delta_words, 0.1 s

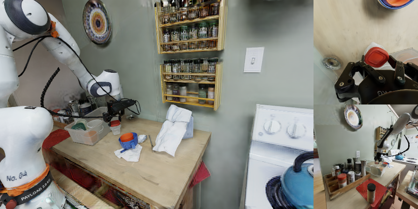R -308 440 882, -15 98 14, -67 0 -74, 74. Camera 519, -3 35 93, 100 8 0

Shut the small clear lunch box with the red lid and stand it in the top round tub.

R away 2 tipaway 0 close 39
